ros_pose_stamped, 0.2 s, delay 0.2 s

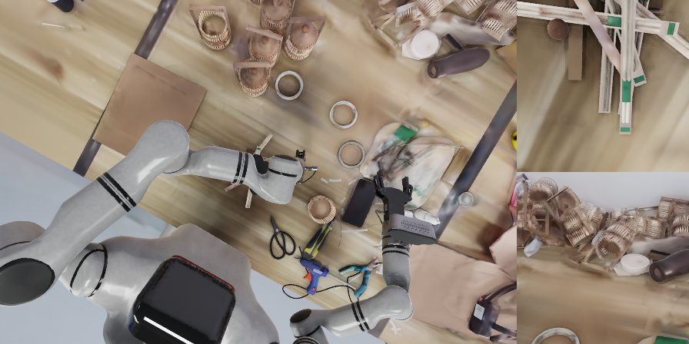R 429 -332 197, 79 20 -58, 25 -97 1, 66. L 339 -107 121, 16 -23 -96, 89 45 5, 24. Camera 295 20 961, -5 -3 -100, 50 -86 0
right_pose: {position: {x: 0.4290, y: -0.3318, z: 0.1972}, orientation: {x: -0.881, y: -0.113, z: -0.456, w: 0.054}}
right_gripper: {position: 0.0656}
left_pose: {position: {x: 0.3392, y: -0.1071, z: 0.1214}, orientation: {x: 0.522, y: 0.842, z: -0.053, w: 0.130}}
left_gripper: {position: 0.0235}

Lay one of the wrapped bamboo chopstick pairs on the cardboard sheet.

left_pose: {position: {x: 0.3290, y: -0.0929, z: 0.0865}, orientation: {x: 0.514, y: 0.845, z: -0.064, w: 0.136}}
left_gripper: {position: 0.0226}
